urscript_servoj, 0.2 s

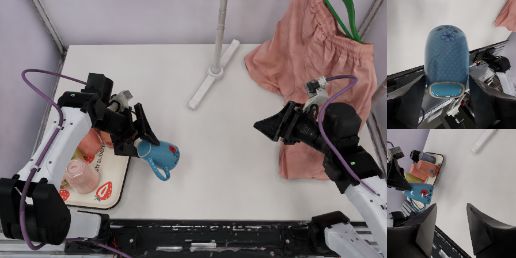R joints 13 46 40 -14 -28 35, 244 -141 246, 69 66 -30, 34 -66 -67, 46. L joints -8 77 65 -63 33 -26, 218 170 174, 12 -57 -82, 21 -79 58, 64. Camera -170 17 948, 50 3 -87, 1 -100 -3
servoj([0.2349, 0.7964, 0.6971, -0.2412, -0.4810, 0.6165]) # right
rq_move(113) # right
servoj([-0.1310, 1.3490, 1.1294, -1.1076, 0.5696, -0.4590]) # left
rq_move(58) # left

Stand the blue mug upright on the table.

servoj([0.2603, 0.8668, 0.7247, -0.1211, -0.6238, 0.8028]) # right
rq_move(150) # right
servoj([-0.1498, 1.3020, 1.0340, -0.8649, 0.8553, -0.5768]) # left
rq_move(184) # left
